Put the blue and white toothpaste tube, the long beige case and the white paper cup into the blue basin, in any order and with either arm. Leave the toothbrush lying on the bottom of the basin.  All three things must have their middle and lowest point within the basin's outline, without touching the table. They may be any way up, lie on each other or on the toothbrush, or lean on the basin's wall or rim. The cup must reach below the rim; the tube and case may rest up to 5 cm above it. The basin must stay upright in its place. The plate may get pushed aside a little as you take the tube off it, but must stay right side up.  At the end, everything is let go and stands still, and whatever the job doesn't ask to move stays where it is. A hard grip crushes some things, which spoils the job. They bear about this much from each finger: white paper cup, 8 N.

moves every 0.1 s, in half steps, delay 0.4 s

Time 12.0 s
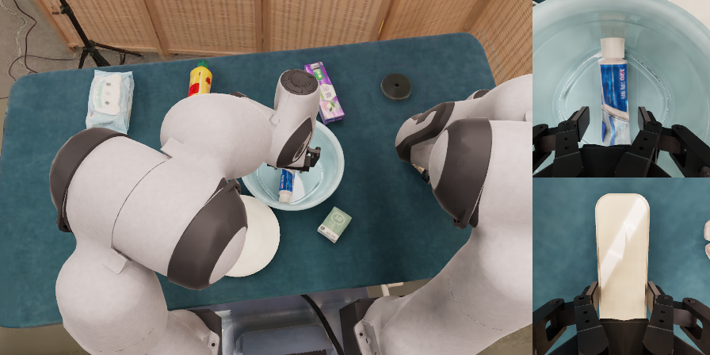C568 R609756357505600498580497560050e575606292 L514748358499600492401500515061e468609286

R359434499506532503490 L329472481500462504500
R339470495500538498490 L309494477498456502500
R326496493497544496490 L301502476500452502500
R317506494497548496490 L303502478500448502500
R315508498496552498490 L309500481504444500500
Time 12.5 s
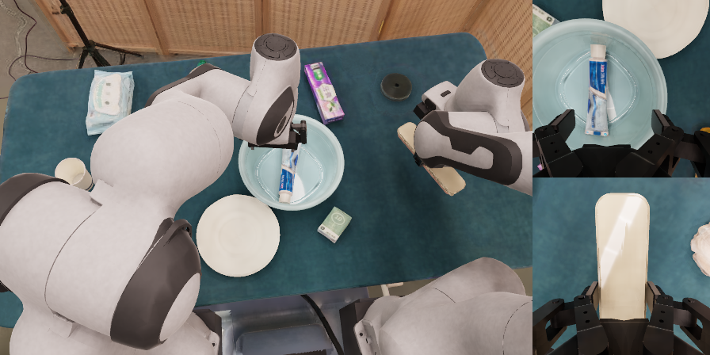C568 R597735359499600500584501554050e593602265 L504727360500600494400500506085e458603272

R320512505496554498490 L315500484504442500500
R323514513497554496490 L317500484504440500500
R326514521497554496490 L316500486504440500500
R328514526497550494490 L316502488504440500500
R329514528499546494490 L316502490506440501500
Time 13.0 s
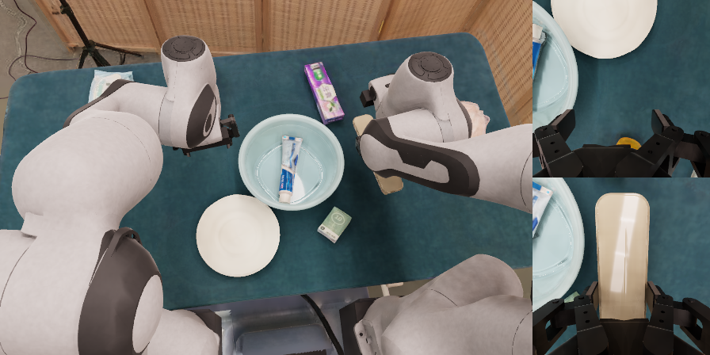C568 R564730359498600501595501530050e590602263 L467727359500600493403498476085e449601263

R350516526499538494490 L316502490504442500500
R368516524499532494490 L315504494504444502500
R405514523498522496490 L313506500502446502500
R433512518498516496490 L310510505500446504500
R464510514498510496490 L309526511498452504500
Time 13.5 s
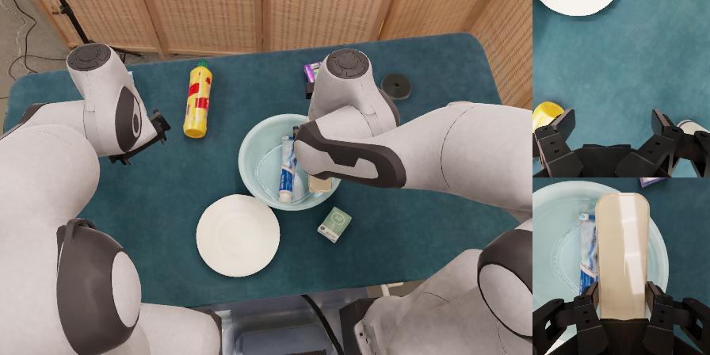C568 R528730360498600501600502497050e576601273 L427727357501600497422499438085e444601260

R483506508498508496490 L313540514498454502500
R494504503496506498490 L345562518496462500500
R496504500496506498490 L373580519496472500500
R496504500496506498490 L417584518496486500500
R498504500498504498490 L449578518496494500500
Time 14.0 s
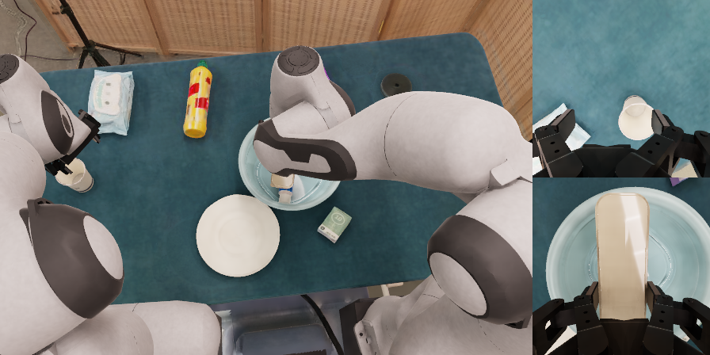C568 R512731363499600501599501487050e566602280 L392725354500600501447501415085e440602264

R496504502 L472556515
R496504502 L484532514
L490514513
L492504513
L494504513
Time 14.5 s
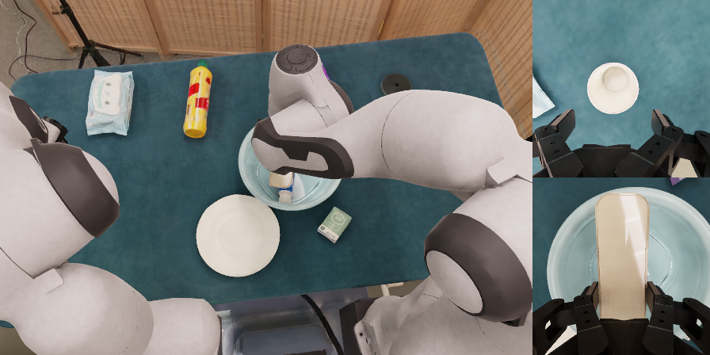C568 R511731363499600501599501486050e565603280 L374736354499600500462500407085e436605279

L495506509
R504498500 L496508503
R504498500 L496508500
L498506498
hold
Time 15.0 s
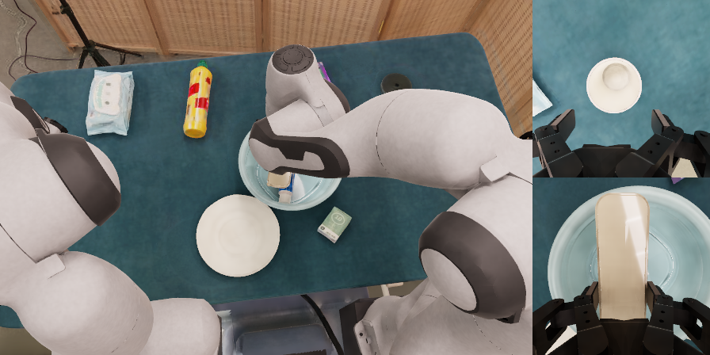C568 R511732363500600500599500485050e564603281 L373738356499600501462500407085e436607283

hold
L500496498
L500496498
L500496498
L500496498
